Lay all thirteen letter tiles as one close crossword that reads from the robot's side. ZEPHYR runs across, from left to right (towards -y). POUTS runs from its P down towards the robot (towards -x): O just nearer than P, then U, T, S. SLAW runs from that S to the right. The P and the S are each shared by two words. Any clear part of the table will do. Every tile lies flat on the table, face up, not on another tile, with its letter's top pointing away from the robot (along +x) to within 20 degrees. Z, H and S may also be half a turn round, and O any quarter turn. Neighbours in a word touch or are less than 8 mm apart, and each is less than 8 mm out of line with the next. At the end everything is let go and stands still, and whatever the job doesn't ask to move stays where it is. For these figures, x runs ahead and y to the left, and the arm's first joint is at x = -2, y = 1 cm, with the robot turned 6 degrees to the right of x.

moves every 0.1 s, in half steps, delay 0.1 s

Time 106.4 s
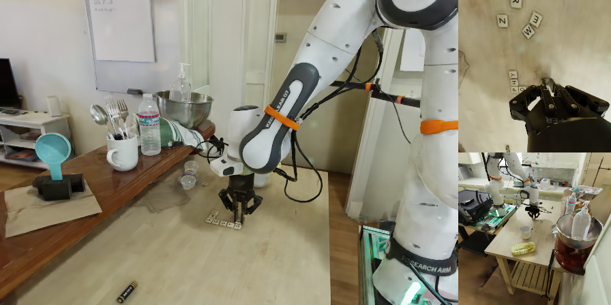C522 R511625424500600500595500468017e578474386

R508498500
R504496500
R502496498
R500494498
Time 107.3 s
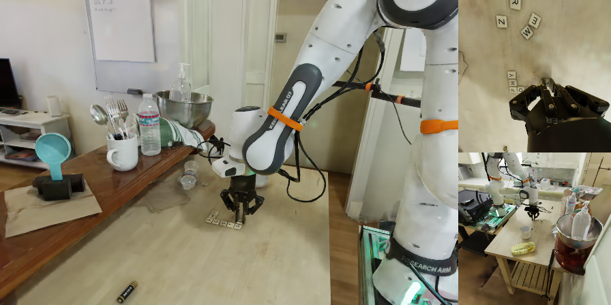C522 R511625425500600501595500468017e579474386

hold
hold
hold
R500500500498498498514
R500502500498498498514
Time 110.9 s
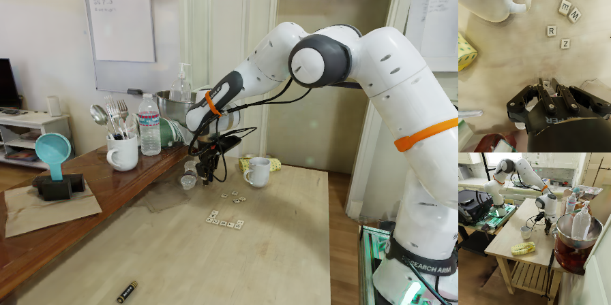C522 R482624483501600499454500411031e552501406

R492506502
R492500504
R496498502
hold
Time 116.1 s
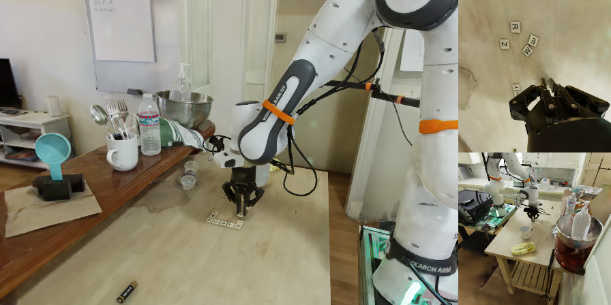C522 R513624433501600499593499464018e579474388

R508502494502490502490
R508504492502494502490
R506506492
R506506492
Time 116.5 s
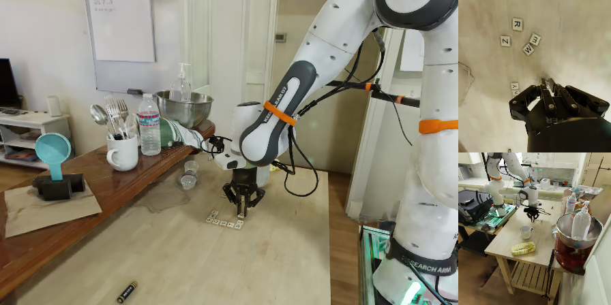C522 R513624432501600500594499466018e579474388

R506506494
R506506494
R506504494
R506504494
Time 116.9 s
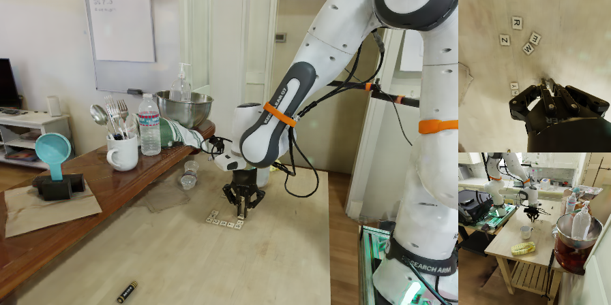C522 R513625432501600500594499466018e579474389

R506502494
R506502494
R506500496
R506498498
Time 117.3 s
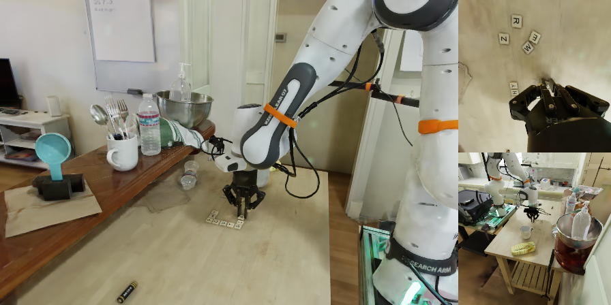C522 R514626431500600500594500467018e579474389

R504498500
R502496500
R500496500
R500494498
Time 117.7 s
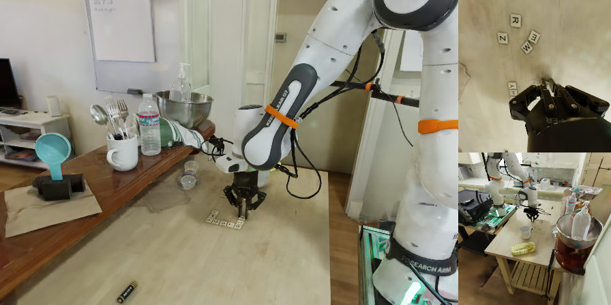C522 R514626432500600501595500468018e579474389

R500494498
R500496498
R502496498
hold
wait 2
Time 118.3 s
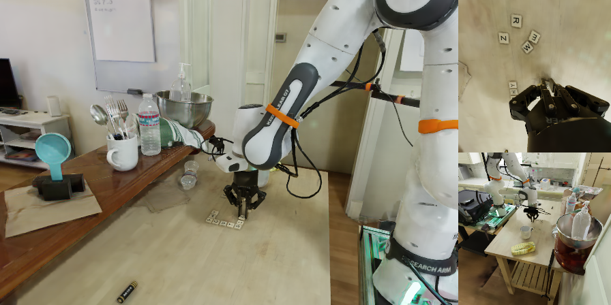C522 R514625431500600501595500468018e579474388

hold
hold
hold
R500502500500500498514
R500502500500500498514
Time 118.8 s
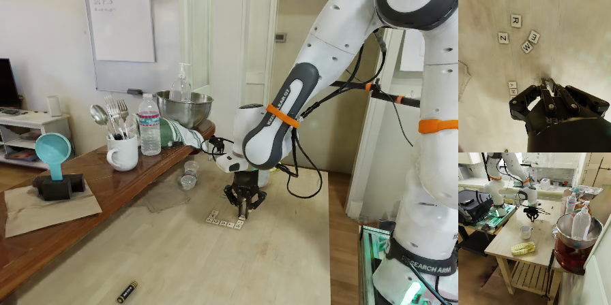C522 R514625431500600501595500468018e579474388

R500492500500500498513
R500484500
R495472520
R490464541500504498500
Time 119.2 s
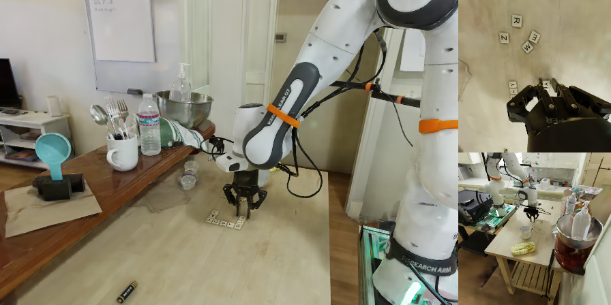C522 R514624431500600501595500469031e580474388

R481466593500508498500
R472472638500510498500
R465486670498510498500
R458504683498512498500
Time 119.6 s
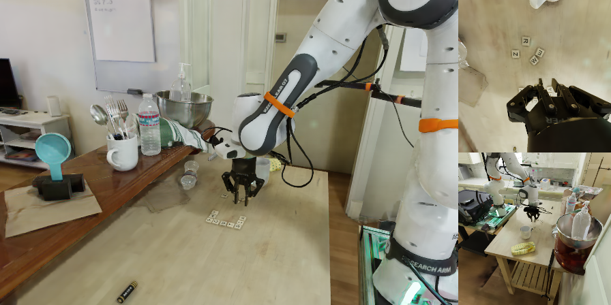C522 R512617447499600502593502464031e580475391

R458530653496512496500
R458548616496512496500
R465554564494508496500
R474550529494506498500
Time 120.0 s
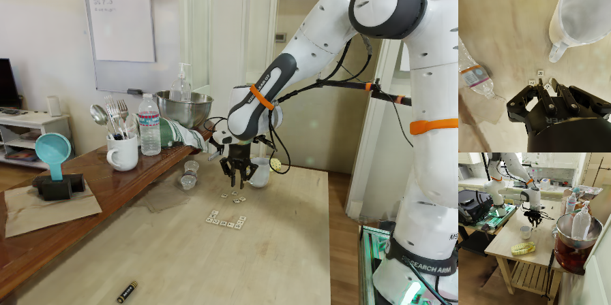C522 R509618467500600503591501458031e575479398

R482540509494502498500
R486528501
R488520501
R488518499
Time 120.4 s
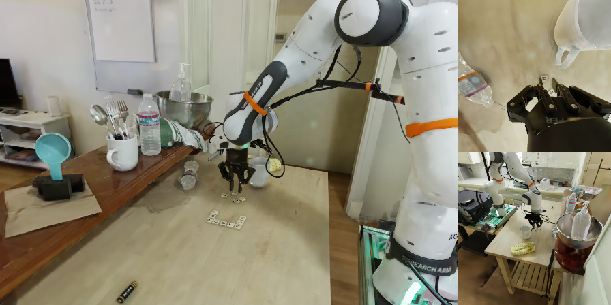C522 R509622467502600502590499457031e571482401

R490518499
R490518497
R490518497
R490518497
R490516497
R490516499
R490514499
R490510503
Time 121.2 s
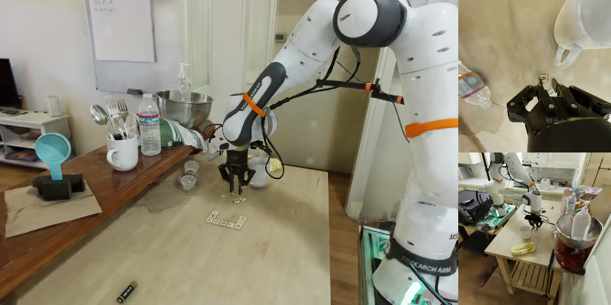C522 R509624466501600500590499457031e570483401

R490506505
R492502506
R496500504
R498498504
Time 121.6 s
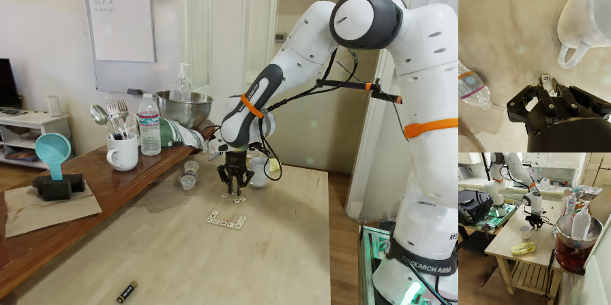C522 R507625466501600500590499457031e569483402

hold
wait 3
R502500502500498500500
R498500504500496500500
R498500504
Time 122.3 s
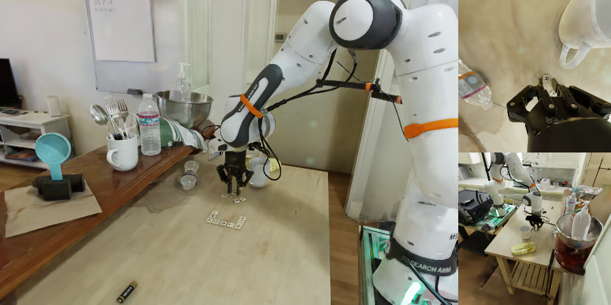C522 R507625467501600500591499458031e569484402

R498502504
R498504504
R498508504
R498510504
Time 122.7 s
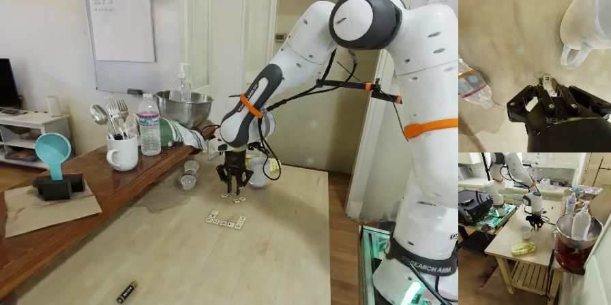C522 R507625467501600500591499459031e569484402

R498510504
R498508504
R498506504
R498504502
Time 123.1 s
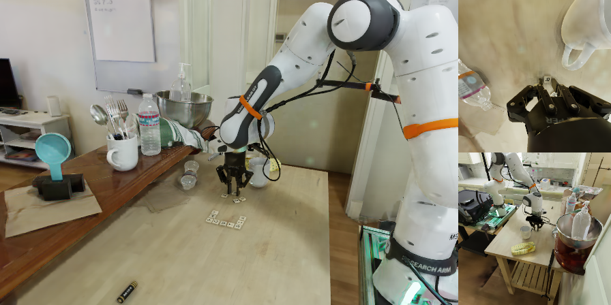C522 R507626467501600500591499459031e568484402

hold
hold
hold
R502500500
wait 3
R502498498500500500480
R502498496500500500480
